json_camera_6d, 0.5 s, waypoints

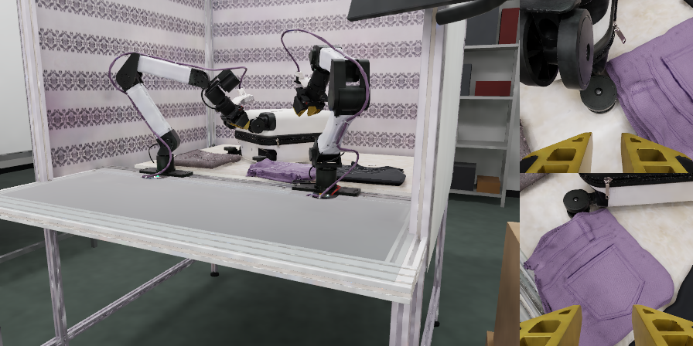R 151 -202 1437, -25 60 76, 92 -9 37, 31. L -58 -174 1588, 61 62 50, 52 16 -84, 16. Camera 312, 0 -98 -20
{"right": {"position": [0.151, -0.202, 1.437], "rotation": [-0.291, -0.795, 0.531, 0.924, -0.091, 0.370], "gripper": 0.031}, "left": {"position": [-0.058, -0.174, 1.588], "rotation": [0.598, -0.768, 0.230, 0.524, 0.157, -0.837], "gripper": 0.016}}

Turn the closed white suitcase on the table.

{"right": {"position": [0.152, -0.234, 1.447], "rotation": [-0.283, -0.861, 0.424, 0.929, -0.135, 0.345], "gripper": 0.030}, "left": {"position": [-0.068, -0.223, 1.609], "rotation": [0.627, -0.757, 0.184, 0.477, 0.186, -0.859], "gripper": 0.016}}
